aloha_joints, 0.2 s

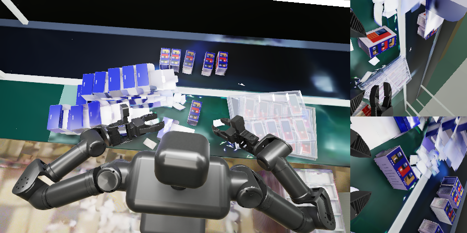R joints 47 -59 -40 -157 -69 51 3, 308 -185 117, 54 55 -64, 68 -73 -4, 54. L joints 66 66 43 -154 94 19 -6, 285 103 186, 47 -83 -29, -60 -54 59, 80. Camera -23 19 1122, 33 2 -94, 9 -100 1
[1.155, 1.151, 0.755, -2.679, 1.640, 0.336, -0.108, 0.85, 0.820, -1.029, -0.697, -2.738, -1.209, 0.891, 0.051, 0.57]

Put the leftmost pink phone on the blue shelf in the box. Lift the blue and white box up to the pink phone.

[1.124, 1.305, 0.745, -2.724, 1.765, 0.353, 0.180, 0.84, 0.759, -1.056, -0.895, -2.640, -1.488, 1.090, -0.060, 0.63]
